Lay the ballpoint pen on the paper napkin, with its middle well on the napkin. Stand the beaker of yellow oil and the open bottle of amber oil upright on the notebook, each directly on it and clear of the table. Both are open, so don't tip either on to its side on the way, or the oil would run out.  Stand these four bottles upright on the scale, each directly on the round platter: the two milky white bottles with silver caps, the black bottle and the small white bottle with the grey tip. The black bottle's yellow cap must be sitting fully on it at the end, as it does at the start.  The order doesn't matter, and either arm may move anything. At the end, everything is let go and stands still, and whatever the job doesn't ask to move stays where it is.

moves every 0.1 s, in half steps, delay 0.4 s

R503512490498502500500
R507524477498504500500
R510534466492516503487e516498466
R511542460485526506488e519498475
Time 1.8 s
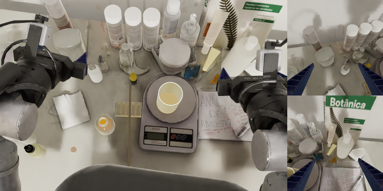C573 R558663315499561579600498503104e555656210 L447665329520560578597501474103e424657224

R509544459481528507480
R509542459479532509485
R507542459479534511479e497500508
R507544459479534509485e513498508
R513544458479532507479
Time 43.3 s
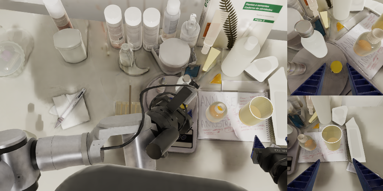C573 R580688277503571570600500495078e591623166 L527706304548571552574500432048e431648255

L454468472
L427468467498498500500
L401476466492488501500
L393476467488480500500
L388482472482472502506
L390482474478466503506
L390482478478464505507e456498457
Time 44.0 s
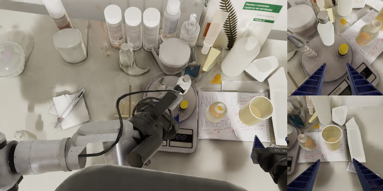C573 R580688277503571571600500495078e591623166 L514701298546572552575500434048e419647253

L390484476478464505500e458498455
L390486476478462503506
L388484478478462505500
L388484478478462505506
L388484478478462505500
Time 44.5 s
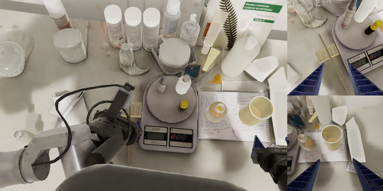C573 R580688277503571571600500495078e591623166 L484697291528583549591494459056e403644244

L386486478478462505506
L387484480478462505500
L384484479479464507500
L385484480481464507500
L387488480484470504500e438420470
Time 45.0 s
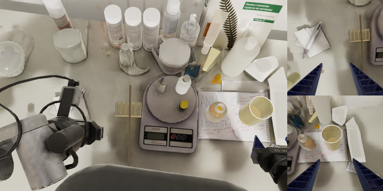C573 R580688277503571571600500495078e591623166 L455695284509593536600493495065e390638236

L387492480488476504500e435406464
L403496484493486505500
L420502486496494502500
L453516494
L476526499
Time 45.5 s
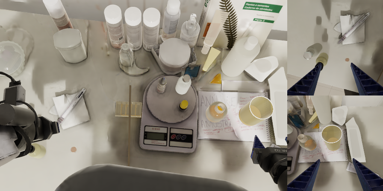C573 R580688277503571571600500495078e591623166 L426691278497598519597498525068e377624228

L494518499
L498506496
hold
hold
L500516502
